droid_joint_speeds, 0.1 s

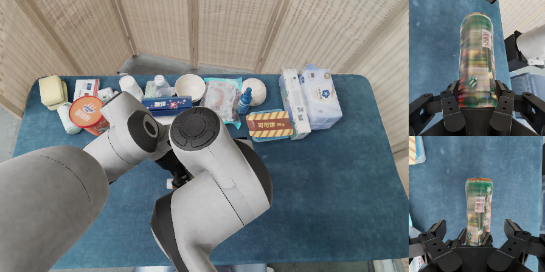R joints 6 -13 25 -142 -3 126 77, 379 -43 224, 0 -15 -99, -100 -1 0, 85. L joints -28 13 15 -133 -49 112 54, 379 11 131, -44 -57 -69, -84 0 54, 52. Camera 255 -1 841, 35 -2 -94, 0 -100 2

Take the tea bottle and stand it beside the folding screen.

[0.00, 0.06, 0.03, 0.04, -0.04, 0.01, 0.06, 0.00, 0.00, 0.06, -0.02, 0.09, -0.01, -0.06, -0.04, 0.53]
